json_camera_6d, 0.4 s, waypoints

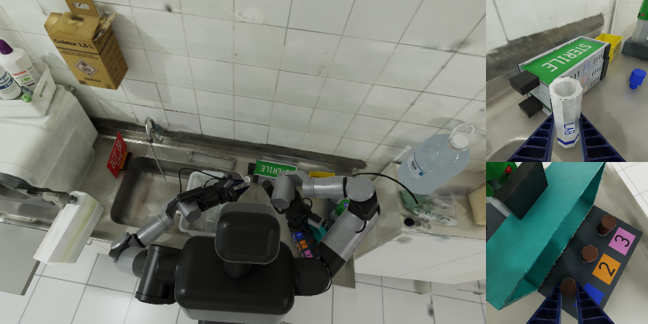R 256 280 1185, 47 66 58, -55 73 -40, 17. L 14 95 1263, 85 -28 45, 48 78 -41, 28. Camera 1239, 1 -47 -88
{"right": {"position": [0.256, 0.280, 1.185], "rotation": [0.693, 0.135, -0.708, -0.550, 0.735, -0.397], "gripper": 0.017}, "left": {"position": [0.014, 0.095, 1.263], "rotation": [0.236, -0.562, -0.793, 0.480, 0.777, -0.408], "gripper": 0.028}}

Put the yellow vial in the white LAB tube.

{"right": {"position": [0.256, 0.262, 1.150], "rotation": [0.694, 0.139, -0.707, -0.551, 0.734, -0.397], "gripper": 0.004}, "left": {"position": [0.014, 0.095, 1.263], "rotation": [0.234, -0.562, -0.793, 0.480, 0.777, -0.408], "gripper": 0.014}}
